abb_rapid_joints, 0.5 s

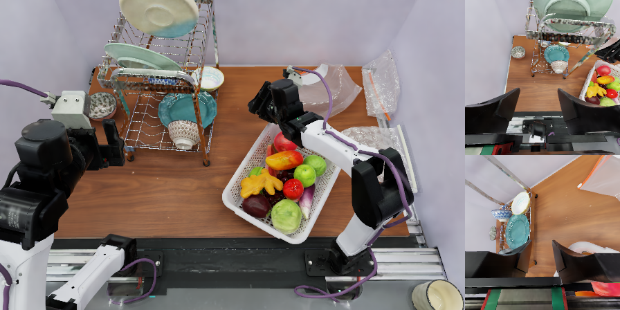R joints 28 97 68 -1 9 43, 441 -76 177, 83 26 -50, -6 -84 -53, 47. L joints -12 45 86 -66 -11 -5, 187 293 379, 90 0 -43, 0 -100 0, 86. Camera -171 13 954, 49 -1 -87, 0 -100 1
T_ROB_R: MoveAbsJ [27.8,96.8,68.1,-1.1,9.3,43.3], vmax, fine, tool0;
T_ROB_R: g_MoveTo 46.9;
T_ROB_L: MoveAbsJ [-12.5,45.0,85.7,-66.4,-11.3,-5.4], vmax, fine, tool0;
T_ROB_L: g_MoveTo 85.6;

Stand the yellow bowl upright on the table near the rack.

T_ROB_R: MoveAbsJ [29.1,114.7,88.9,-0.3,9.2,46.2], vmax, fine, tool0;
T_ROB_R: g_MoveTo 36.1;
T_ROB_L: MoveAbsJ [-10.0,46.0,88.4,-67.7,-8.8,-3.6], vmax, fine, tool0;
